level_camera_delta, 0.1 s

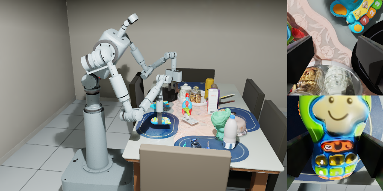R 112 777 1611, 3 100 -6, -3 -6 -100, 62. L 252 701 2057, 1 100 0, -70 0 71, 62. Base. Camera 853, 0 34 94, 100 0 0

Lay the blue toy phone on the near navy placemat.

R478512513502521499476 L500500500 B500500500
